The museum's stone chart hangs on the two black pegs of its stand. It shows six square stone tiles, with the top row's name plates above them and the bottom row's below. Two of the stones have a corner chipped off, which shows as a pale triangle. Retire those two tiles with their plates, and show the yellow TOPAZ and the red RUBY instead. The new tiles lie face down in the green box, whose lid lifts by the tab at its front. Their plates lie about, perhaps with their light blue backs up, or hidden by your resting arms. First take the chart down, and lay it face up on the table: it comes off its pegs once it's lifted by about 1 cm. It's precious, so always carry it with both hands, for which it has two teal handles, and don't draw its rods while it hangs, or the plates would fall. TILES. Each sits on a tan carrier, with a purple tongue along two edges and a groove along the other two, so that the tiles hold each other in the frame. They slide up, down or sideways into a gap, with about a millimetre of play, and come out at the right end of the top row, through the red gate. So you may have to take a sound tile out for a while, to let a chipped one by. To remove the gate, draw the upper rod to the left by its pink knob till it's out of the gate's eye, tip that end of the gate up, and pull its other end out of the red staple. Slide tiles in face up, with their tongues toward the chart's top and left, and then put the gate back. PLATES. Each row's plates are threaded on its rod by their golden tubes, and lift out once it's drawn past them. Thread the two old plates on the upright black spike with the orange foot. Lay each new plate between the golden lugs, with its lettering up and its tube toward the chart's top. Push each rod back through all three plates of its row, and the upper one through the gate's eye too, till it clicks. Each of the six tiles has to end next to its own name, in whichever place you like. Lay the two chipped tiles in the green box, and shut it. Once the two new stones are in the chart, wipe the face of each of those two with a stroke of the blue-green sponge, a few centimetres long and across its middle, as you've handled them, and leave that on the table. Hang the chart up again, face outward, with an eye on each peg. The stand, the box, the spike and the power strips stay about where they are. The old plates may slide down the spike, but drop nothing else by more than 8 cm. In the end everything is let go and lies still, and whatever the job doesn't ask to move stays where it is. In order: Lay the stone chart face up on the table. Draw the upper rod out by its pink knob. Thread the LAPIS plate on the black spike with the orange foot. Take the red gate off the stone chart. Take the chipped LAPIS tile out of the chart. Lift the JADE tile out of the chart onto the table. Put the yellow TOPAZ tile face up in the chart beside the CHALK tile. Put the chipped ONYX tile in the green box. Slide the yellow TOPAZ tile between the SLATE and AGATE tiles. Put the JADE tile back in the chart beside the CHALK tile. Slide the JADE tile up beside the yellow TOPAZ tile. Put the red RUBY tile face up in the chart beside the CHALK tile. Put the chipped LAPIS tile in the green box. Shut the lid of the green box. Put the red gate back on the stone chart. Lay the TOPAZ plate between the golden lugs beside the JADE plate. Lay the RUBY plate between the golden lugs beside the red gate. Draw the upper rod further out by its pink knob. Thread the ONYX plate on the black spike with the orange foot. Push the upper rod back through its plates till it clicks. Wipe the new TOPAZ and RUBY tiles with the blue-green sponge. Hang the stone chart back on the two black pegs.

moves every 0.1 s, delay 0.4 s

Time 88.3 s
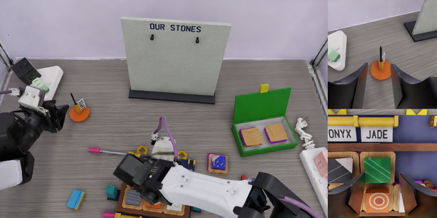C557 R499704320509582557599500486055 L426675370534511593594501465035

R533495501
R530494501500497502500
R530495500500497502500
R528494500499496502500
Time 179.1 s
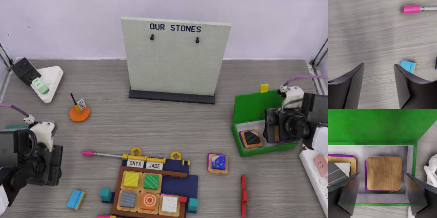C557 R589702361488576564598500518062 L424690324507583556599502485048

R499508497498500500460
R499508496
R499508495497500500490
R499508494496500500490
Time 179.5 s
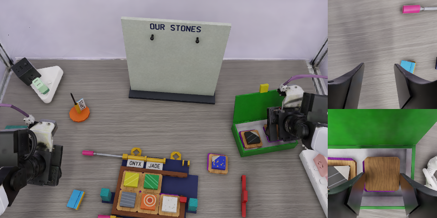C557 R589702363489575565599500517057 L424690324507583556599502485048

R499508494496500500490
R499508494496500500490
R499507494496500500490
R499508494496500500490
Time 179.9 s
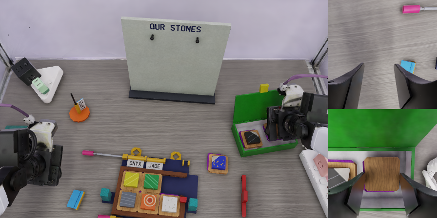C557 R589702363489574566599500517057 L424690324507583556599502485048

R499508494496500500490
R499508494496500500490
R499508494496500500490
R499508494496500500490
R499507494496500500490
R499507494496500500490
R499508494496500500490
R499508494496500500490
R499507494496500500514
R499507494496500500509
R499508494496500500508
R500503494
R502494498
R501489502
R501489503503499500500
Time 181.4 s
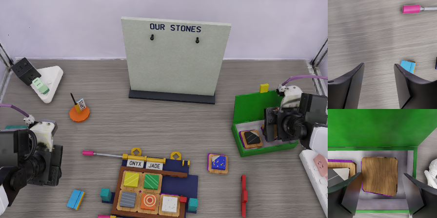C557 R589706362489578562599500517065 L424690324507583556599502485048

R501489504504499500500
R501489504504499500500
R501489504503499500500
R501492503
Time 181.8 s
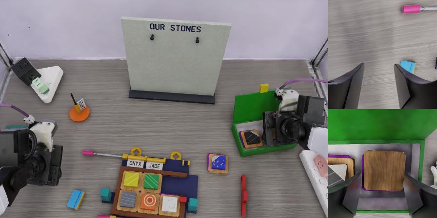C557 R589707361490579561599500516065 L424690324507583556599502485048

R500495502502499500460
R499499502501499500460
R499500501501499500460
R500500501501499500460
